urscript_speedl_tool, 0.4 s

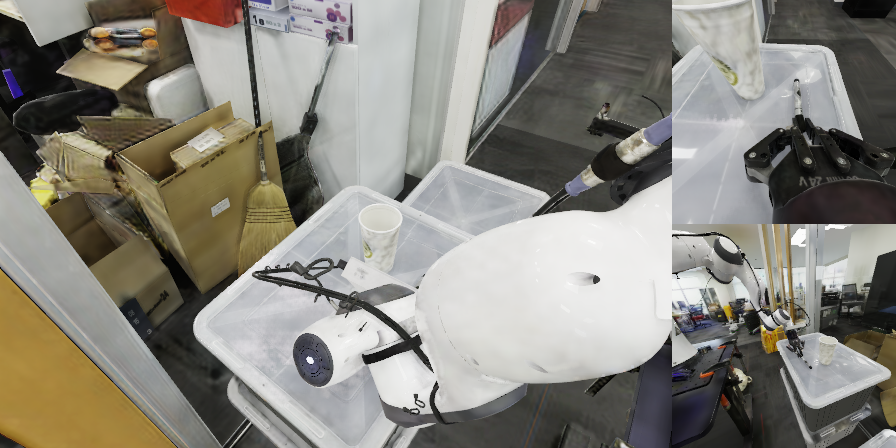R 94 714 459, 43 65 62, 82 0 -57, 20. Camera 738, -3 70 71, 100 5 0

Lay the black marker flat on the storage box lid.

speedl(in_tool([0.000, 0.000, 0.000, 0.00, 0.00, 0.00]), a=5)
rq_move(254)
